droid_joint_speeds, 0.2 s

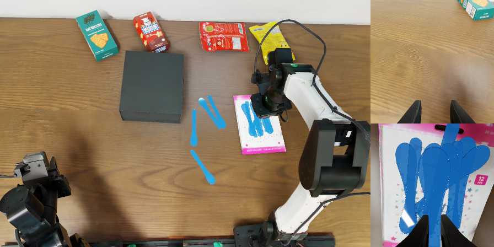R joints -5 109 75 -54 0 -13, 351 -286 64, 3 -1 -100, 15 -99 2, 11. L joints 26 24 12 -17 18 8, 234 311 141, 88 10 -46, 12 -99 1, 25. Camera 31 45 924, 33 -10 -94, -11 -99 7

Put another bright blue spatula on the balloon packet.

[0.00, 0.01, -0.05, 0.08, 0.00, 0.01, 1.00, 0.00, 0.00, 0.00, 0.00, 0.00, 0.00, 0.72]
